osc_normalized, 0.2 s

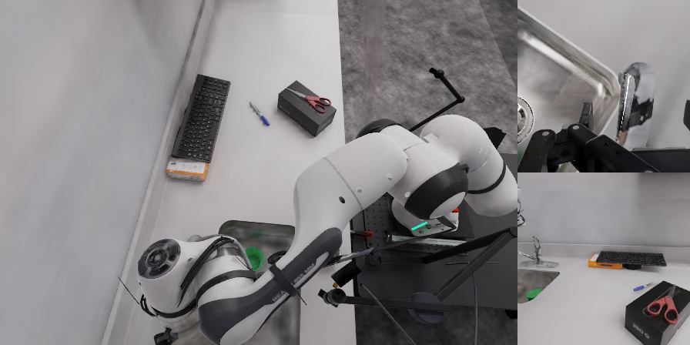R 666 439 268, -7 40 -91, 83 53 17, 82. Camera 529 369 1030, 3 -45 -89, -100 -7 0

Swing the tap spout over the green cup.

[-0.002, 0.000, 0.000, 0.000, 0.000, 0.000, -0.99]
